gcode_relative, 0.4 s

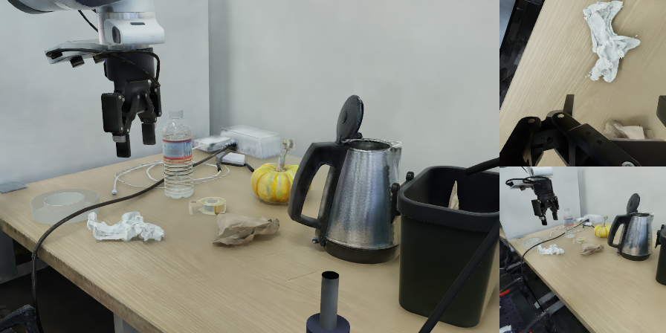R 388 88 167, 0 -1 -100, 90 44 0, 80. Camera -87 -608 384, 70 65 -29, 68 -73 0

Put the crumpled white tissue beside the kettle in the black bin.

G91 G1 X-0.8 Y10.5 Z-26.9 A0.3 B0.2 C-4.2 S87.3
